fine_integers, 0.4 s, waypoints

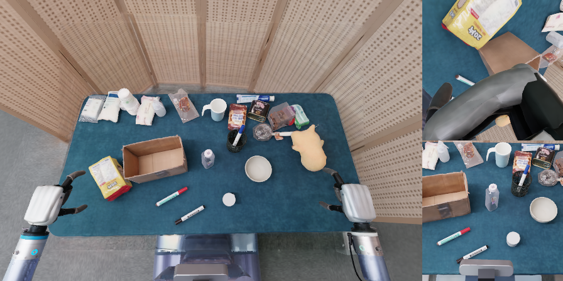R 312 -401 230, 42 49 -77, 88 0 48, 103, tips -19 69 137, -29 163 141, -34 76 91, -46 74 79, -60 76 58. L 280 412 229, 41 -47 -78, 89 0 46, 103, tips 7 69 136, 16 163 136, 25 79 87, 42 76 78, 55 78 64. Camera 224 -10 866, 36 0 -93, 3 -100 1
31170,-40109,23024,-19347,-22226,-10729,10300,-1927,6892,13679,-2874,16314,14127,-3371,7588,9074,-4558,7437,7929,-6035,7584,5832,28013,41162,22894,18506,16338,-55,10300,697,6893,13642,1606,16299,13570,2506,7913,8703,4170,7640,7811,5519,7834,6383

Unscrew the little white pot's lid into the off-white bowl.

30607,-34686,20873,-17921,-24507,-8556,10300,-1927,6892,13679,-2874,16314,14127,-3371,7588,9074,-4558,7437,7929,-6035,7584,5832,30574,36192,22652,18021,16102,-177,10300,697,6893,13642,1606,16299,13570,2506,7913,8703,4170,7640,7811,5519,7834,6383
